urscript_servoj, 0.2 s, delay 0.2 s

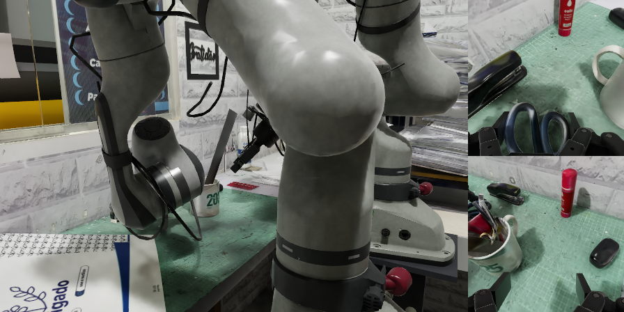R joints 86 28 -102 -161 109 128 -131, 431 -294 119, 62 29 -73, 42 -91 -1, 77. L joints 13 43 -30 -140 15 214 28, 532 -60 35, 47 -52 -71, -75 -66 0, 72. Camera -121 631 372, 50 -84 -20, -86 -51 0
servoj([1.5088, 0.4804, -1.7716, -2.8108, 1.9095, 2.2298, -2.2917]) # right
rq_move(33) # right
servoj([0.2209, 0.7476, -0.5262, -2.4448, 0.2606, 3.7334, 0.4843]) # left
rq_move(48) # left

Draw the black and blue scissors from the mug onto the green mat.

servoj([1.4413, 0.5046, -1.7107, -2.6877, 1.7009, 2.3660, -1.9810]) # right
rq_move(32) # right
servoj([0.3733, 0.8881, -0.7200, -2.4338, 0.0349, 3.7423, 0.8134]) # left
rq_move(162) # left
